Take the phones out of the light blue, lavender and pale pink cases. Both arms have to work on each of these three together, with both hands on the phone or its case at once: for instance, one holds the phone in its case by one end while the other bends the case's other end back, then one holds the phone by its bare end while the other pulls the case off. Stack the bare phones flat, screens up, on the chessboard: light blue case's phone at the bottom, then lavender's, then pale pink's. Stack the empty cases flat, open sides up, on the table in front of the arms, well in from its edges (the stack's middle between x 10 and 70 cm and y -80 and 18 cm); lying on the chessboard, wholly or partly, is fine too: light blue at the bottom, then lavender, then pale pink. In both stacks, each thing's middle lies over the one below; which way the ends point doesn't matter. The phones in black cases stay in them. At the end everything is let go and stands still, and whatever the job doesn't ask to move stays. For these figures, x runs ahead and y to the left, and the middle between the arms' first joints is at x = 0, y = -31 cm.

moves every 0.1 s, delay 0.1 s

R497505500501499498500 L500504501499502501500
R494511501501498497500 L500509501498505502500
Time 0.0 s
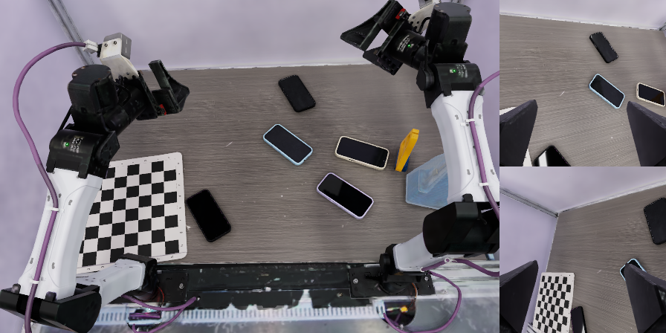C560 R552639407452525584567572517090 L452641381532530590591463480090

R489524502503495493500 L501519502496511505500
R483530502506493490500 L500528503495515507500
R478532502510491487500 L501535503494520509500
R477528502514490486500 L503537502494523510500
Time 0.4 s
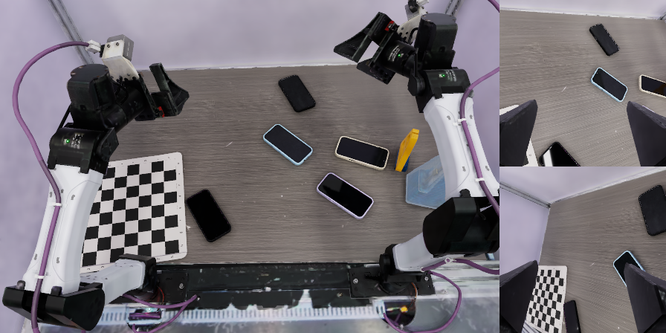C560 R550650408450531581570570516090 L451646382537534586590465475090

R478522503517490486500 L505535500495525511500
R480518504519491486500 L506534499496526511500
R480517504520491486500 L506534498496526511500
R479517504520490486500 L505534498497526511500
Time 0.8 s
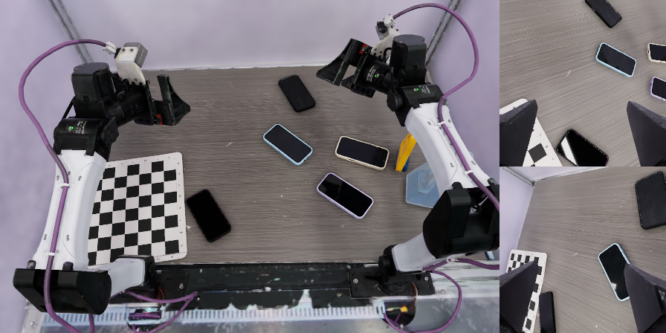C560 R542665408445534577575560527090 L452657384549544575587471460090

R479518505520490486500 L504535498497526511500
R479519506520490487500 L503533497498526511500
R479523508519490487500 L502532497499526511500
R479528509518490488500 L502529497500526510500
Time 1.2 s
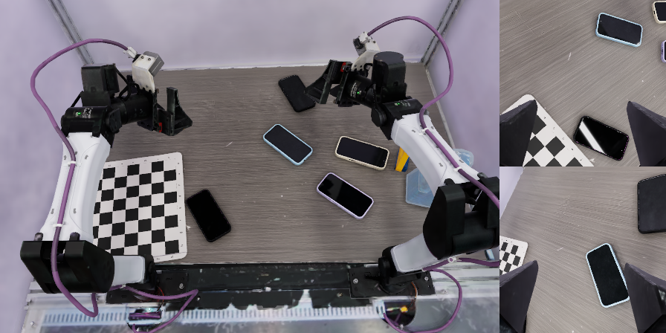C560 R536676407442533574578547541090 L452668385559553561579477443090

R478531510518491488500 L502526497501526510500
R478531510518491488500 L501523498502526509500
R477529510519490489500 L501521499503526509500
R477526511520490489500 L501521499504526509500
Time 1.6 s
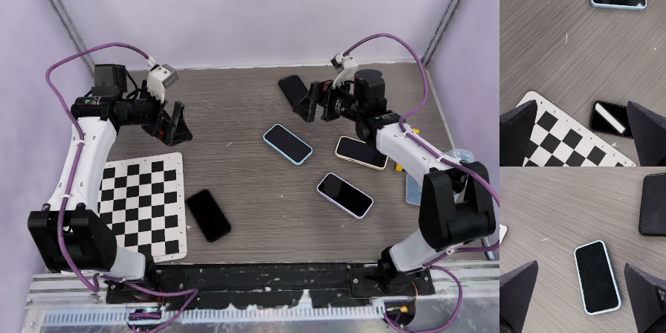C560 R529690407438533571578535552090 L452680385564562545567483428090

R478526510520490490500 L501521498504525508500
R477526509519490490500 L501521498503525508500
R478523509519491491500 L502518498503524507500
R480520509519492492500 L503516498503523506500
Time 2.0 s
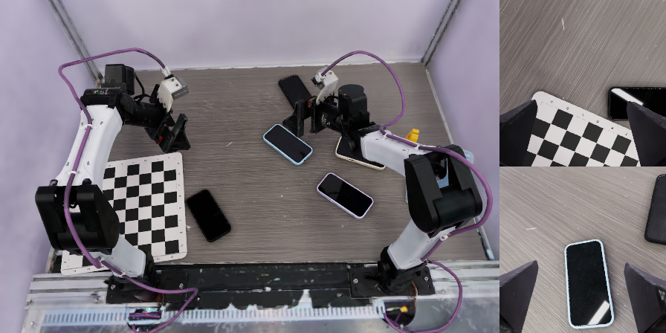C560 R523703408434533568575521563090 L451690386565569532552490415090

R483515508518493494500 L504513497503520505500
R485511507516494495500 L503511496503518504500
R488506507514495496500 L504507497503516503500
R490503506512496497500 L504506497502514503500
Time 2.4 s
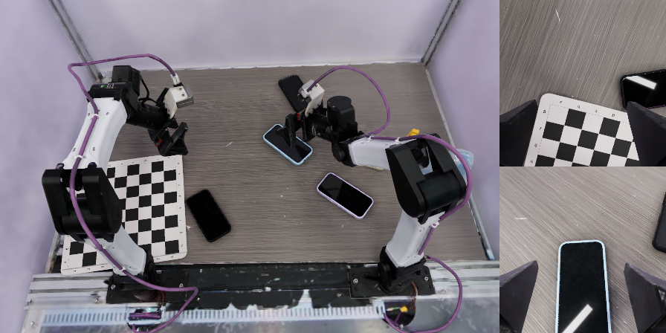C560 R519712409432531566571510569090 L450696386566572523537495407090

R493502505510497499500 L504505497502512503500
R495504503508498499500 L504505497501511502500
R496504502506499500500 L503504497501510503500
R496503502505499500500 L503505497500510503500
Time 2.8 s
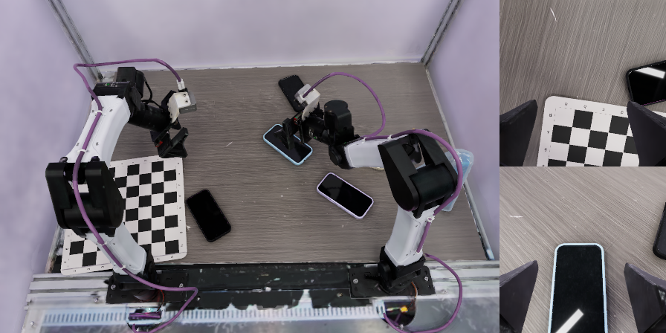C560 R517715410431529566570505571090 L450699387565574518528498404090

R496500502505499500500 L503504496500509502500
R496501502505499500500 L504500496499507501500
R496503501504499500500 L503498495499505500500
R496505500504499500500 L504496495499503500500
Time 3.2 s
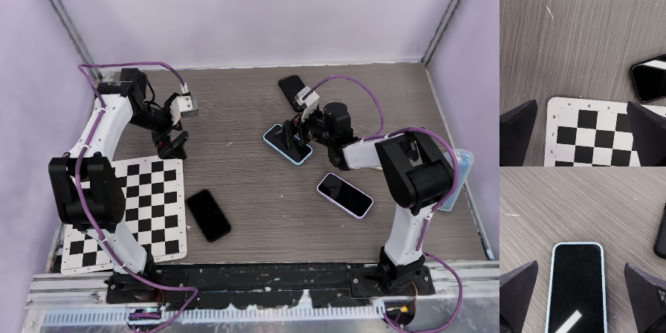C560 R517716410431528567570504571090 L450701387564575515522500403090

R496503500504499500500 L504496495499503500500
R497499500504499500500 L504496495498502500500
R497496501504499501500 L504496495
R496495501504498501500 L503496496
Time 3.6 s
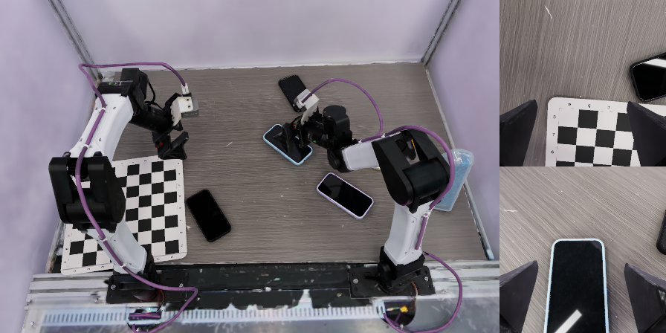C560 R517718410431528567570504571090 L450701387564575514521500402090

R497495501504499500500 L502497497
R497496501503499500500 L501499498
R497497500503499500500
R497498500
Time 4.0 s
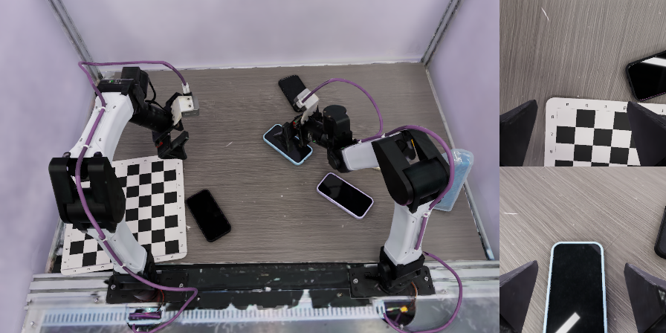C560 R517717410431527567570502571090 L451700386564576513520499402090

hold
hold
hold
hold
